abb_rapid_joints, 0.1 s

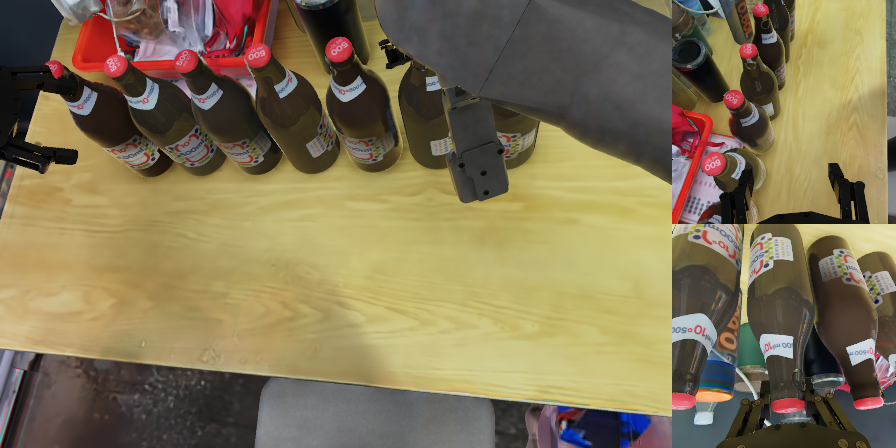R joints 55 51 -63 -106 -73 -50 48, 498 -162 221, 51 18 -84, -34 94 0, 28. L joints -102 76 115 -104 -57 17 -50, 405 184 277, 17 -70 -69, -97 -22 -1, 72. Camera 149 -209 704, 31 24 -92, 6 -97 -23
T_ROB_R: MoveAbsJ [55.0,50.6,-62.7,-106.1,-72.7,-49.6,47.5], vmax, fine, tool0;
T_ROB_R: g_MoveTo 28.5;
T_ROB_L: MoveAbsJ [-102.3,75.8,114.6,-104.2,-57.3,16.8,-49.9], vmax, fine, tool0;
T_ROB_L: g_MoveTo 71.9;

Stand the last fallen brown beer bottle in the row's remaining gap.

T_ROB_R: MoveAbsJ [55.0,50.7,-62.7,-106.1,-72.7,-49.5,47.5], vmax, fine, tool0;
T_ROB_R: g_MoveTo 68.1;
T_ROB_L: g_MoveTo 72.4;
